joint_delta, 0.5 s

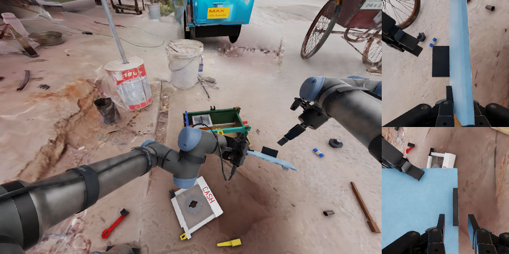R joints -98 -103 -87 -114 126 -63, 441 -347 274, -36 65 -67, 52 -46 -72, 30. L joints -114 -99 -121 -5 48 85, 400 -212 260, 20 -82 -53, -70 25 -66, 7. Camera 94 4 750, 66 6 -75, 6 -100 -3

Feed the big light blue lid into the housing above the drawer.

R514515458535508515501 L501499499502495501493
